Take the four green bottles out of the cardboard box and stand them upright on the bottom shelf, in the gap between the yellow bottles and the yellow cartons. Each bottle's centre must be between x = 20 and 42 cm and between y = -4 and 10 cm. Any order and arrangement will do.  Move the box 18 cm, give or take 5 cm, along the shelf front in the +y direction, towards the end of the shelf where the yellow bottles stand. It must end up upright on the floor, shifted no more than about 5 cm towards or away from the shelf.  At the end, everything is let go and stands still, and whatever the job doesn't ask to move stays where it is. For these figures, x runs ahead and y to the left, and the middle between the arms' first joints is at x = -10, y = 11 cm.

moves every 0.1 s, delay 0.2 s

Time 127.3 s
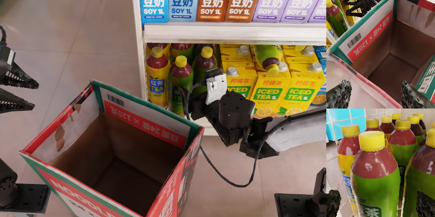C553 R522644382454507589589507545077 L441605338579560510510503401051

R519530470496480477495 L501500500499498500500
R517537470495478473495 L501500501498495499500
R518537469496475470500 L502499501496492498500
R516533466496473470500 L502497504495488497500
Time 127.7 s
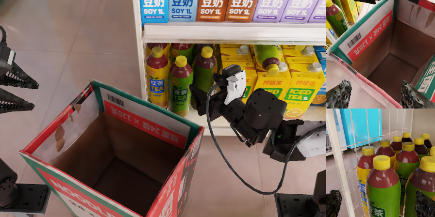C553 R527634374440502580580504560072 L441605337579560510510502401051

R512538466496472468500 L503496505494485496500
R508541465495471467500 L504496508493482496500
R505536465495470469500 L504496509493480495500
R504530464495470471500 L503495512493478495500
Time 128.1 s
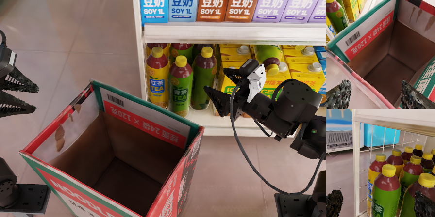C553 R532626368426502568567492573072 L441605336579560512517497401051

R503529463495470472494 L503495514493476494500
R503529461494469472494 L503494516493475494500
R502529460494469473500 L503495516493474494500
R503528459493470474500 L502495517494474494500
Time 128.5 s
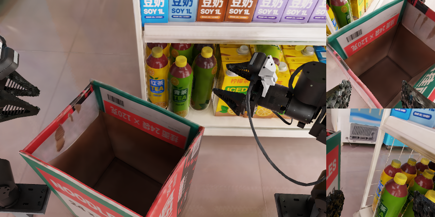C553 R534618362413509549547477586069 L442606335578560518529490405051

R501530458493470474500 L502496517494473494500
R500532459492470474500 L502497519494473495500
R499532459492471474500 L503498518494473495500
R498533458492471474500 L504501518494473497500
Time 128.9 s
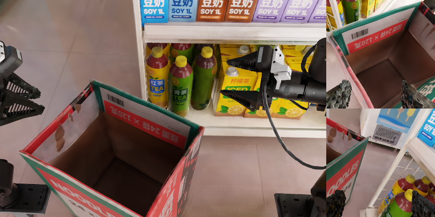C553 R533608352405516525518463591067 L443606336576559527545481413051

R497532456492472474500 L504506517494474499500
R496532453492472474500 L502510517495474501500
R495531450492472475495 L499514517496475504500
R494532449492472474495 L498517515497477506505
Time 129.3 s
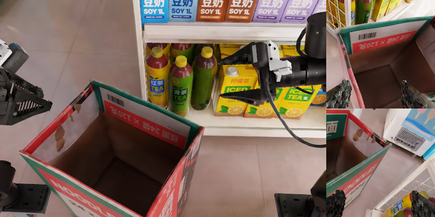C553 R528604346404528505491456589067 L446608338571560537561474426051

R493534450492473473500 L497520515498480508505
R493534450493473473500 L496522514499482508500
R494537449493474472500 L495521512500486508500
R495539449493474471500 L495519511501489509500
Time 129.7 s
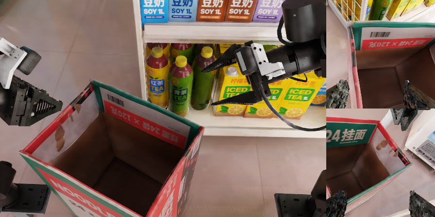C553 R519600336409538483465452580063 L447613341560566545574474438055

R496543450493475469500 L495511509502492507500
R499546454493478469500 L495507508502494505500
R507547462492483470500 L494504507503495504500
R513549468492487470494 L493503507503496504500
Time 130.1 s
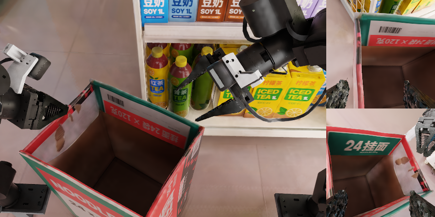C553 R509600325420548465442453567063 L448617341555569547579476443055

R517547473492490471494 L493503507503496504500
R517547474492491472500 L493503507503496504500
R517546477492493472500 L495503506503497504500
R518543479493494473500 L497502504502498503500
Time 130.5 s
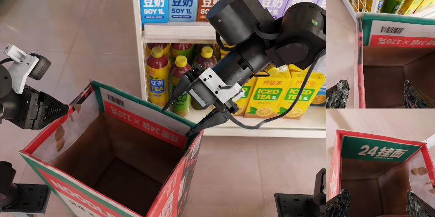C553 R506604320428554457432458560058 L447617342554569548580477444055

R520540482493495474500 L498501502
R521540483493496475500
R522540484493496475500
R521541483493496475500
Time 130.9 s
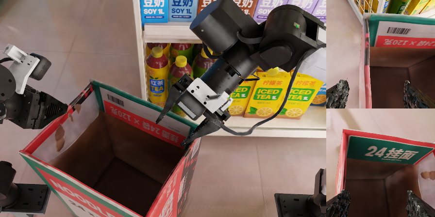C553 R504608317434559454427462557058 L446618343550570551582481445055

R522539484493496475500
R523536485493497476500
R524532487493498478500
R525531487493498478500
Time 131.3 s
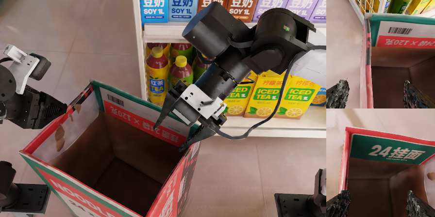C553 R503610316437561452425465555058 L446618343550570551582481445055

R525531487493498478500
R525530487493498478500
R524528488493498480500
R523524490494499482500
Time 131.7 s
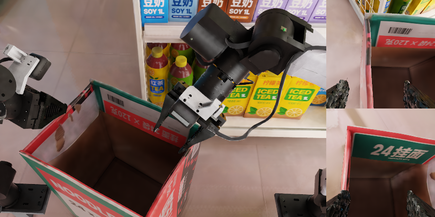C553 R503612315439562451423468555058 L446618343550570551582481445055

R522519492495499485500
R519516493495500487500
R516512494496500489500
R513508495497500492500
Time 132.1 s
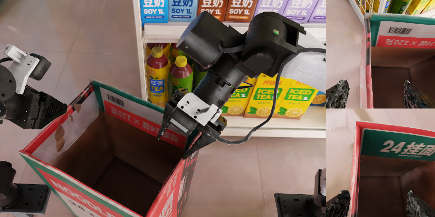C553 R505616314444566449420475555058 L446618343550570551582481445055

R510505496498500494500
R506503498498500496500
R503501499
hold
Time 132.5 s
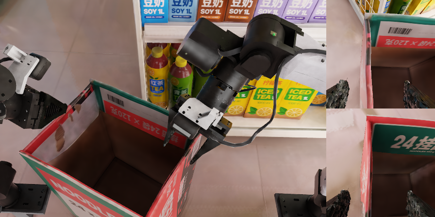C553 R508618312449568447419482556058 L446618343550570551582481445055

hold
R498498501
R498498500
R498498500
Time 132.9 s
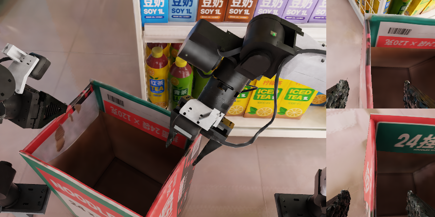C553 R509618312450569447419484556058 L446617343550570551582481445055

R499498500
R499497500
R499497500
R499497500
R498504499500500499500 L501507501500499503500
R498511497499499497500 L501513502500499505500
R497520495498498494500 L501523504500498510500
R498528493497498491500 L501532506500497514500
R498533493497498489500 L501539507499496516500
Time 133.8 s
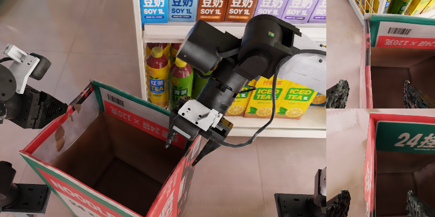C553 R509619312451569447418485556058 L446618343550570551582481446055

R498533493497498489500 L501540506499496517500
R498528493497498491500 L500534505499497514500
R499524494498498492500 L500528504499498512500
R500516495498499495500 L498518503499498507500
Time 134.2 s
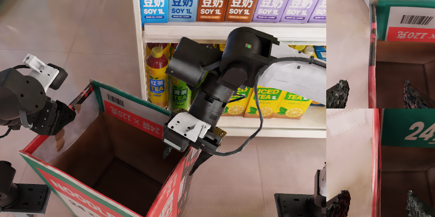C553 R508629310460572443416496554058 L448629345535577553586496449055

R500510497499499497500 L498513502500499504500
R500507498499499498471 L498511501500500504472
R500505498500499499471 L498510501500500503472
R500505498500500499485 L498508501500499503486
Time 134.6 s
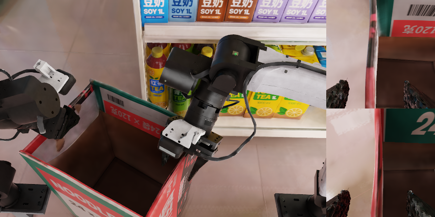C553 R507631310463572442416500554044 L447631346531579553587500450042

R500504498 L498508501
R500504498 L499507501
R500502499 L499505501
R500500500500500500471 L500503501500500501472
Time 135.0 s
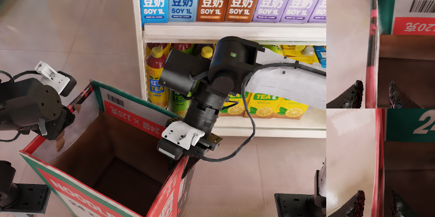C553 R508633309464573441415501553029 L447633346530579553587501450028

R499500501500500501471 L500501501500500500472
R499499500500500501490 L501500500499500500489
R497499502499501501492 L502501498499501500493
R497499502500501501492 L502501498499501500493
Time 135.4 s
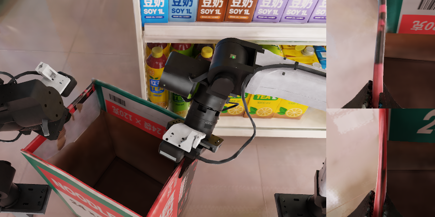C553 R508633309465573441415501552009 L447633347528579554587502451007

R497499501500501501492 L502501498499501500493
R494494498499503501492 L503496501499504499493
R492489495499506502492 L504491505500506499493
R487484492499510503492 L505486510500510498493
R484480489500513503492 L508481513501513497493
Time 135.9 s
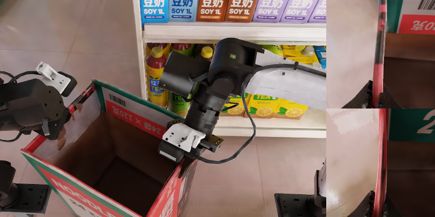C553 R508633308465573441415502553009 L447633347528579554587502451007

R482477487500516503492 L511478515502516496493
R482476487502517503492 L514476517503518496493
R479481487502518503492 L514479518504520496493
R477486489503519503492 L514482518504520496493
